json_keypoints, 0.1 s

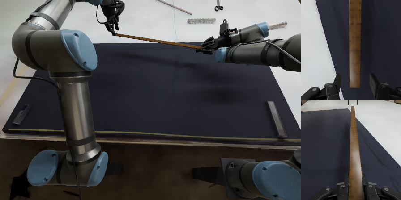R 685 -242 144, 19 84 -50, 97 -22 0, 23. L 810 291 180, -1 -1 -100, -97 23 1, 56. Camera 13 -8 726, 47 7 -88, 5 -100 -5
{"right": {"points": [661.9, -343.0, 204.4, 663.8, -236.9, 144.2, 706.1, -246.7, 144.0]}, "left": {"points": [811.2, 292.1, 299.8, 773.1, 299.4, 180.2, 846.7, 282.4, 179.6]}}

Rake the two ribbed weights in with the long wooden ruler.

{"right": {"points": [662.4, -344.8, 205.1, 675.8, -241.4, 144.9, 695.7, -246.0, 144.8]}, "left": {"points": [795.7, 308.9, 357.1, 758.0, 309.6, 236.6, 835.5, 297.7, 237.8]}}
